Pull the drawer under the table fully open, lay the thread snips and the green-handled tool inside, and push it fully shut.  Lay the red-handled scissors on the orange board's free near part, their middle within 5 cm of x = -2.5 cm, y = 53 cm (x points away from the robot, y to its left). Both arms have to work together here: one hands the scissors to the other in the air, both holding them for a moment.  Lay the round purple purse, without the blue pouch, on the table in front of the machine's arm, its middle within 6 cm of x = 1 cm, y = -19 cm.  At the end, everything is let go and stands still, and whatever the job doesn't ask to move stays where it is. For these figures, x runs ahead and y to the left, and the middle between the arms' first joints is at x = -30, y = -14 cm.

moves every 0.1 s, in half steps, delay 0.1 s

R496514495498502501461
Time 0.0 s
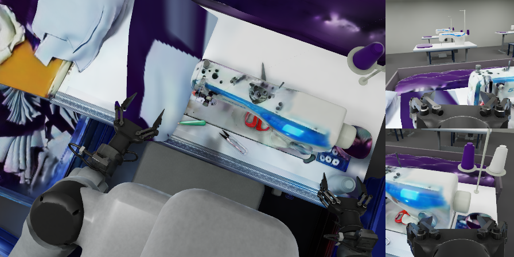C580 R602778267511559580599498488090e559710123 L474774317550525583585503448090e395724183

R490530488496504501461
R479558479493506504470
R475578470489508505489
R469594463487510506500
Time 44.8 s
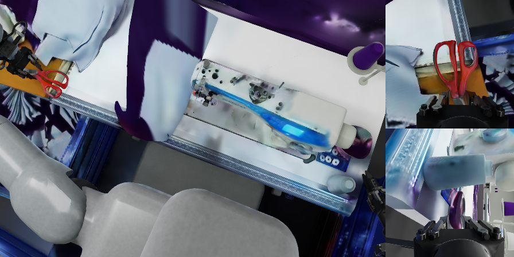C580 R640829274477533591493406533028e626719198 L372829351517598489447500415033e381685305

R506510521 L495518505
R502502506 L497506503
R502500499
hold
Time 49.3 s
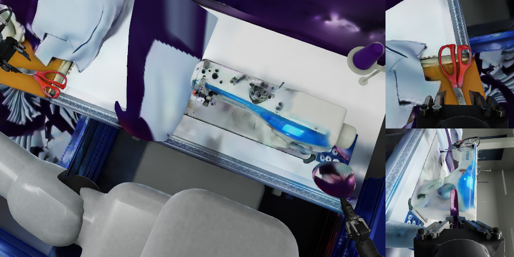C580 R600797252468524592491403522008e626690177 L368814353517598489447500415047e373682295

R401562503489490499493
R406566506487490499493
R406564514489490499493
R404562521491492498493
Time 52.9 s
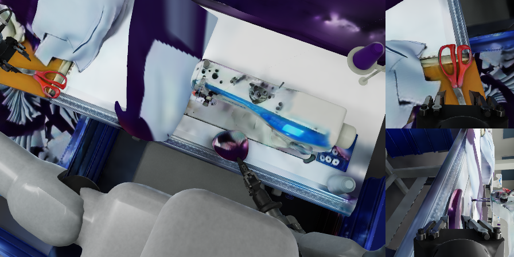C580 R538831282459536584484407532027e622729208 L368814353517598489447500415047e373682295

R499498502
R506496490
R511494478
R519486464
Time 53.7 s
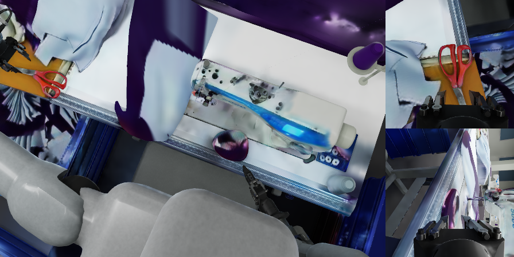C580 R544824272458535584484406532027e625722202 L368814353517598489447500415047e373682295

R526468474
R513482486
R505494495
hold
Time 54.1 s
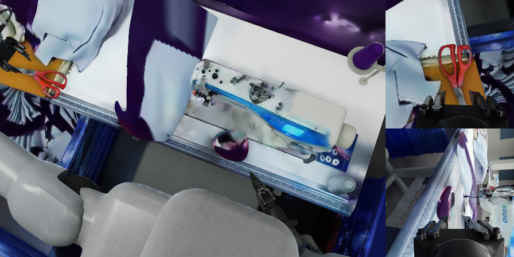C580 R547820269459536584484407532027e627716197 L368814353517598489447500415047e373682295

Re499498490
Re499498490
hold
hold
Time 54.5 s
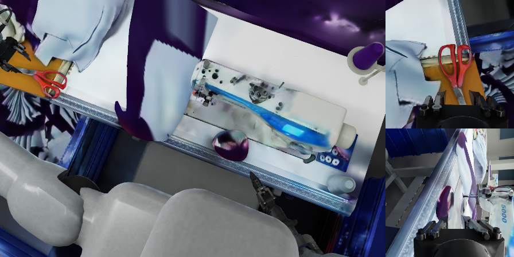C580 R547820269458536584484407532027e626716196 L368814353517598489447500415047e373682295

hold
hold
hold
hold
hold
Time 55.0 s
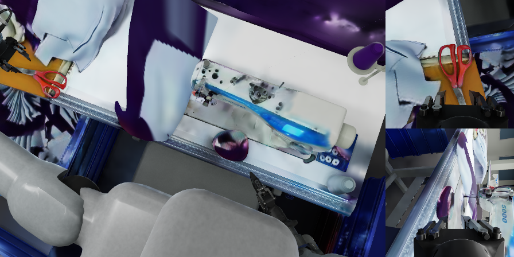C580 R547820269458536584484407532027e626716196 L368814353517598489447500415047e373682295

hold
hold
hold
hold
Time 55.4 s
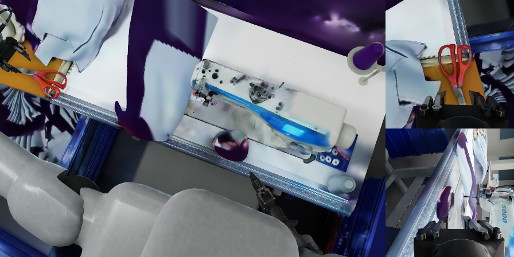C580 R547820269458536584484407532027e626716196 L368814353517598489447500415047e373682295

done
